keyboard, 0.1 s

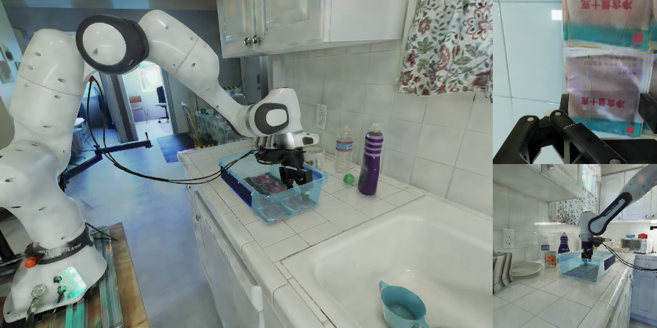R 140 413 682, 12 97 -20, -44 24 87, 72. Camera 438, -3 38 92, 100 7 0

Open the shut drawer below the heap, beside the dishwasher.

> r2
